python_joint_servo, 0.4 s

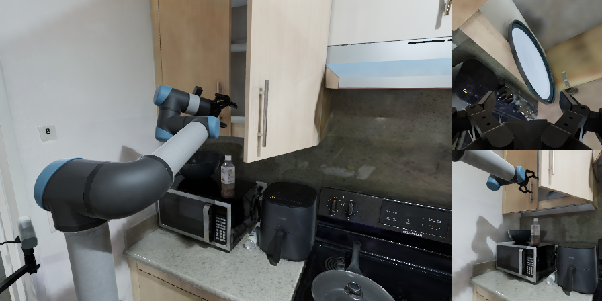R joints -179 -91 80 -145 -134 -45, 577 -29 701, 66 -69 -29, -15 -51 85, 85. Camera -410 -302 806, 93 28 -23, 28 -96 0
arm.servo_j([-3.123, -1.596, 1.401, -2.526, -2.346, -0.785])
arm.gripper.move(0.085)

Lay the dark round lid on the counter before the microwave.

arm.servo_j([-3.250, -1.497, 1.380, -2.646, -2.219, -1.204])
